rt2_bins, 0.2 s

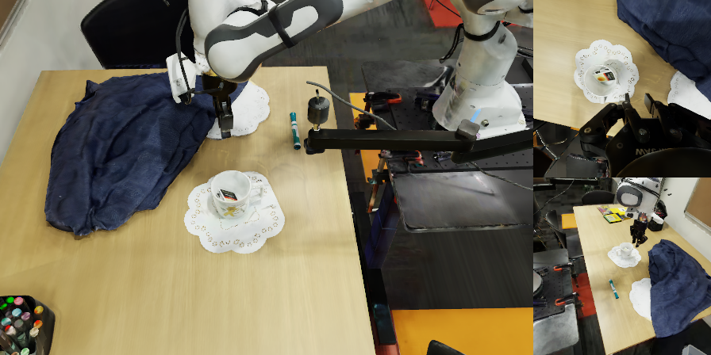R 595 74 183, -1 8 -100, 19 -98 -8, 34. Camera 543 844 951, -4 -63 -78, -100 6 0

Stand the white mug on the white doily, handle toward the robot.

0 128 129 127 128 129 129 158
